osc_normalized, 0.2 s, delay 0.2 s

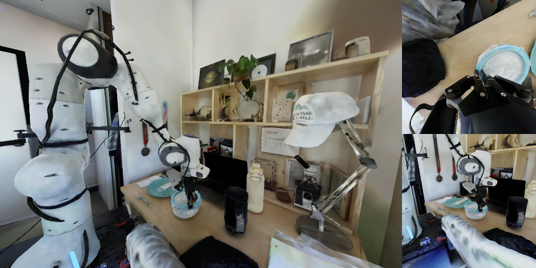R 416 -96 89, 2 5 -100, 28 96 6, 12. Camera 89 -570 505, 64 76 -12, 77 -64 0

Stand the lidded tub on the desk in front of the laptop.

[0.000, 0.000, 0.000, -0.011, 0.002, -0.003, 0.23]
